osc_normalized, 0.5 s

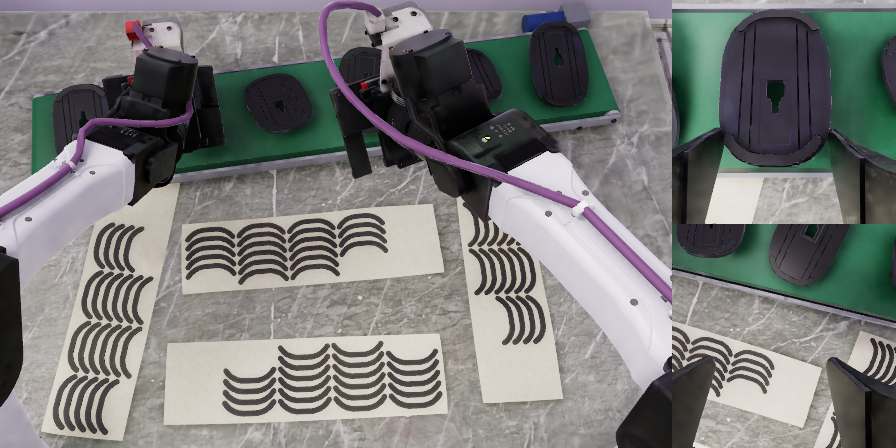R 411 -70 186, 66 30 -69, 41 -91 0, 85. L 472 204 88, 74 14 -65, 19 -98 0, 77. Camera 2 -5 863, 39 -1 -92, 3 -100 2

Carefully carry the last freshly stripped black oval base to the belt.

[0.000, 0.000, 0.000, 0.000, 0.000, 0.000, -1.00, -0.003, 0.001, -0.049, 0.007, 0.018, 0.002, -0.51]
